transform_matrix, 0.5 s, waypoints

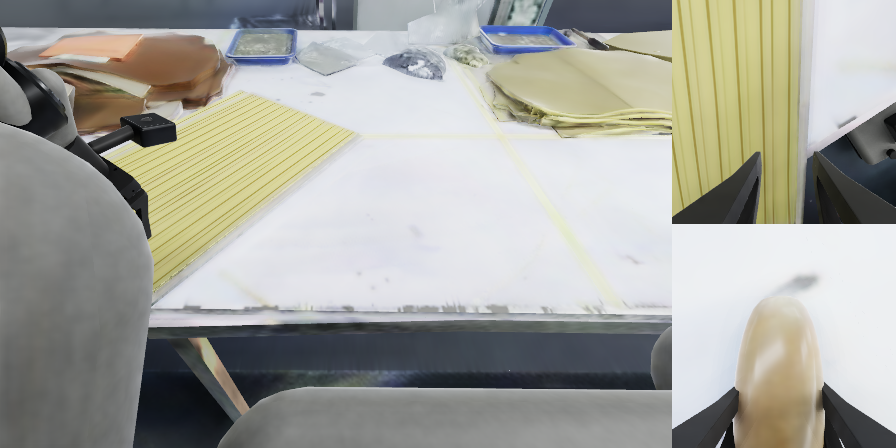R 409 -651 20, 56 -28 -78, -45 -89 0, 42. L 345 311 111, 17 -10 -98, -57 -82 -2, 32. Base. Camera 65 61 413, 69 0 -72, 1 -100 1
right matrix: 0.698 -0.451 0.557 0.409 -0.353 -0.893 -0.281 -0.651 0.624 0.000 -0.782 0.020; gripper: 0.042
left matrix: 0.802 -0.572 0.174 0.345 -0.564 -0.820 -0.098 0.311 0.199 -0.019 -0.980 0.111; gripper: 0.032
base: 0.000 0.000 0.000

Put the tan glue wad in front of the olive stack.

right matrix: 0.727 -0.399 0.559 0.458 -0.315 -0.917 -0.245 -0.626 0.611 0.002 -0.792 0.048; gripper: 0.036
left matrix: 0.802 -0.571 0.175 0.345 -0.563 -0.821 -0.098 0.311 0.199 -0.020 -0.980 0.111
base: 0.000 0.000 -0.001
